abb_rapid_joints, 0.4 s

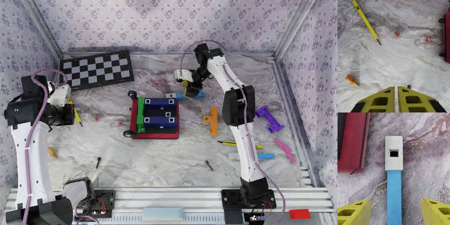R joints 16 147 136 -72 -30 -77, 475 -79 59, -4 51 -86, 100 8 1, 50. L joints 12 62 77 -78 6 11, 226 338 256, 46 0 -89, 2 -100 1, 0. Camera -170 -2 953, 50 0 -86, 0 -100 0
T_ROB_R: MoveAbsJ [16.1,146.7,136.3,-72.5,-30.4,-77.2], vmax, fine, tool0;
T_ROB_R: g_MoveTo 49.9;
T_ROB_L: MoveAbsJ [12.1,62.2,77.1,-77.5,6.4,11.0], vmax, fine, tool0;
T_ROB_L: g_MoveTo 0.0;

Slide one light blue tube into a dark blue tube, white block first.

T_ROB_R: MoveAbsJ [17.6,146.9,128.3,-63.2,-30.0,-75.3], vmax, fine, tool0;
T_ROB_R: g_MoveTo 48.8;
